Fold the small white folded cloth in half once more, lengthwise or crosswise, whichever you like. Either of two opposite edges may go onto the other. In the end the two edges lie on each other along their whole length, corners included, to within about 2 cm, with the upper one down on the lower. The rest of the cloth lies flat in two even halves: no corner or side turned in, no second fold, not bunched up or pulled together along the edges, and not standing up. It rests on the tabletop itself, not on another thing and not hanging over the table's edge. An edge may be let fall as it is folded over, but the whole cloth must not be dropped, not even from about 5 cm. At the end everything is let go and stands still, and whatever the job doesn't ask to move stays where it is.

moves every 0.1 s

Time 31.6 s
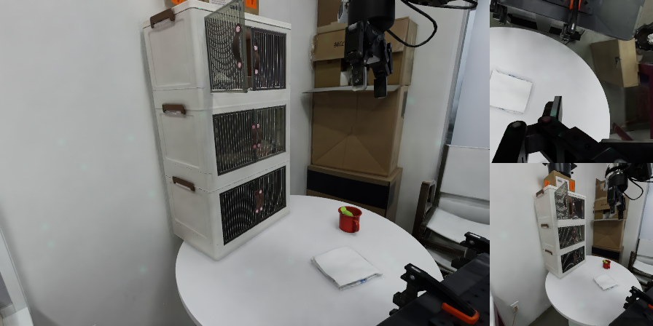C516 R557511363498597477426483435087e630424286

R500514505501501500500
R501528510501502500500
R501550519503504499488
R503567526503505499488
R505582532504507498480
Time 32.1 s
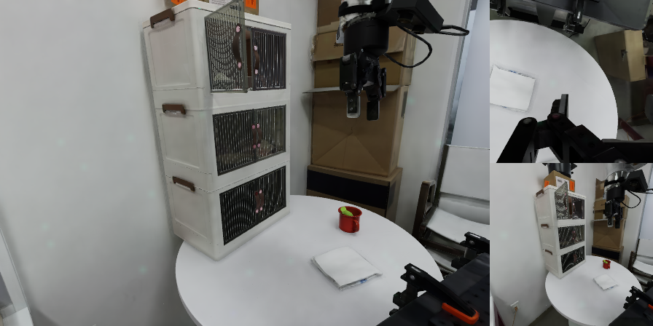C516 R556525367497598480423485438075e627423290

R507590535504507497491
R507594537504507497484
R507595538504507497491
R507594539504506497483
R506594539504506497490
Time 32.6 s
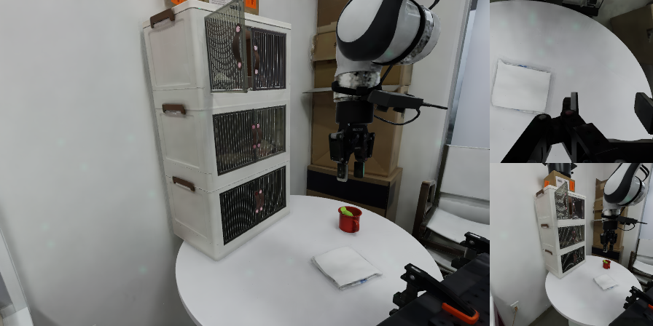C516 R557559379497599487417490445054e612421311

R506595539503506497483
R505596539503507497492
R504596541503507498485
R502597543504507498493
R501598543504508499493
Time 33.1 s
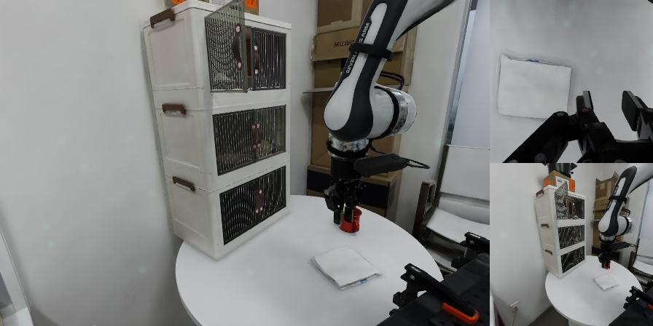C516 R560593391499600493413496451035e594433342

R500598543504508499500
R500592540504508499500
R499585538503507499500
R499570533503506500500
R498557529503506500500
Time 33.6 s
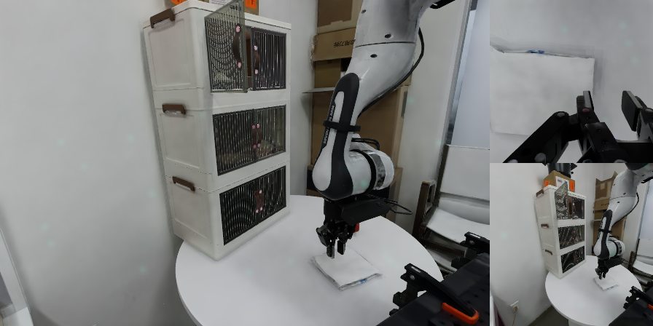C516 R560624402501600497410499457035e581458364

R498540523503505501500
R498528519503505501500
R498514513502504501500
R499506509501503501500
R499500506
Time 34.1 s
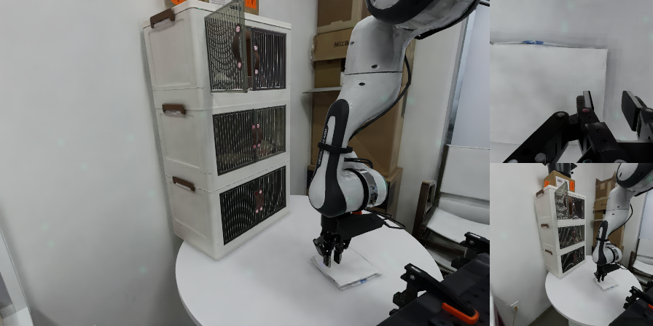C516 R560634407501600499409500459035e579468370

R500498505
R500498504
R500498503
R500498502
R499498501
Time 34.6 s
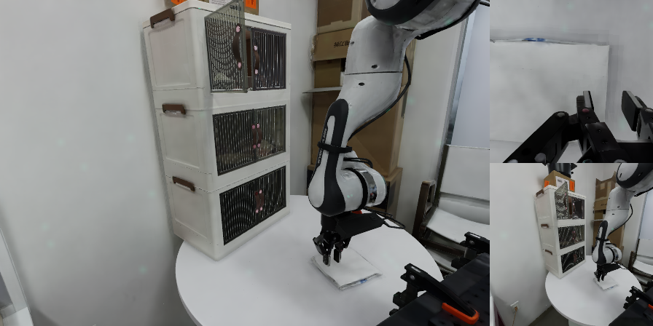C516 R560634408500600499408500461035e579468370

hold
R498499499
R498499499
R499499499
hold
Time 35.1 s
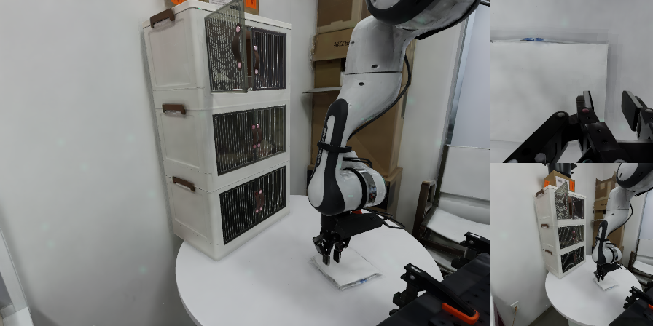C516 R560634408500600499408500461035e579468370

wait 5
R498507501
R497515502
R496523503
R496531504
R497533504
R498533504
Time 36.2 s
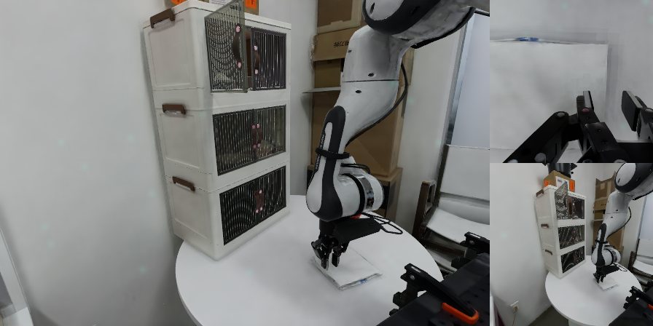C516 R559638408500600499408499461035e579472372

R499527504
R499521503
R499514503501500500465
R499510503501500500465
R499508502501500500466
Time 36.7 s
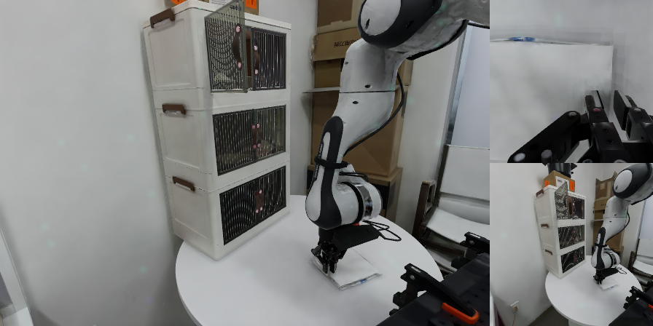C516 R559643409500600499408500462014e578477373

R499507502500500500482
R500507501500500500491
R500507501500500500491
R500507501500500499491
R500506500
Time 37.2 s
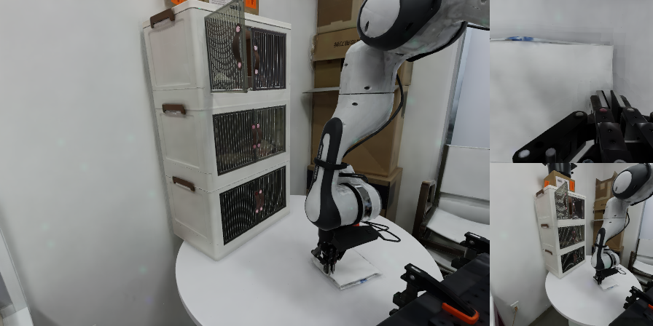C516 R559644409500600499408500462009e578478373

R500504500
hold
hold
hold
hold
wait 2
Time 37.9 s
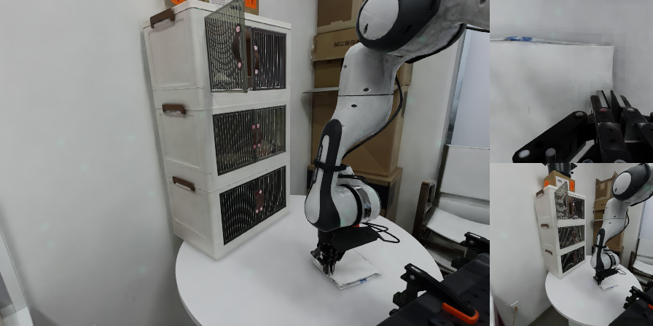C516 R558644409500600500408500462009e577478373

hold
hold
hold
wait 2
R502491500
R502482500
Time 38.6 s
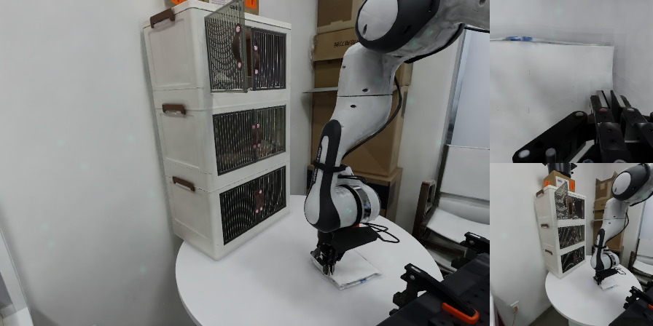C516 R558644409501600500408500461009e578478373

R505465501499500503491
R508447502498500505491
R516433503496500508491
R523423501494499510491
R534428502494497513491
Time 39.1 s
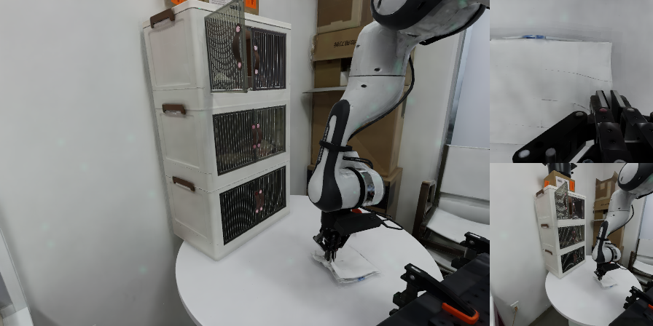C516 R561633413495600498407494465009e587469373

R542436503494496514491
R549457504494496514491
R551475505494496514491
R548494507495496514491
R544506508496495514491
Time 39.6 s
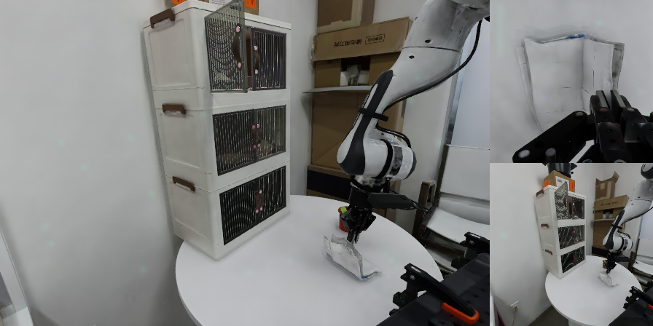C516 R580623416479597490409477467009e615461375

R537515510496495515491
R532522513496496515491
R526525515497496515491
R523526516498496514491
R518524515498496513491
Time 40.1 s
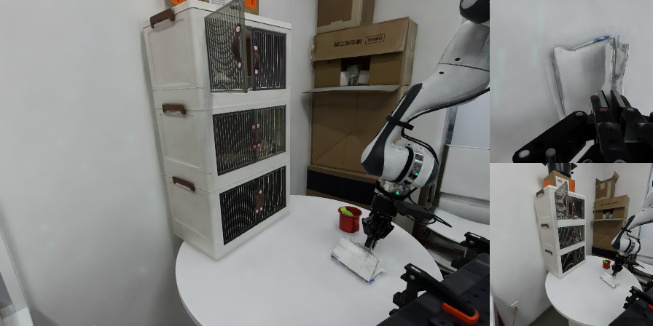C516 R594632419465592483413462468009e635472378

R515521514499496512491
R510516512500496510491
R506511511501496508491
R502505509501496506491
R502501508502497504491
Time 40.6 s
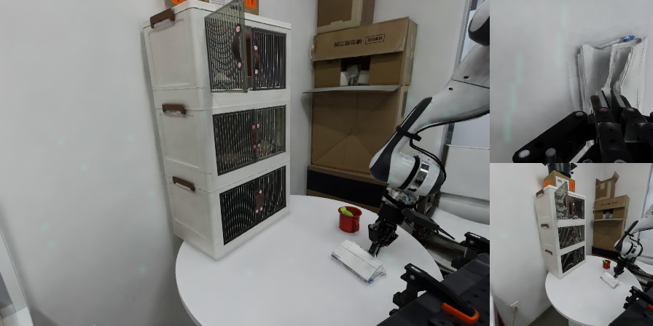C516 R598639421457588480417453470009e642481379

R502500507503497503515
R501499506503497502515
R501499506503497502515
R501498505503497502507
R502497505503496502500
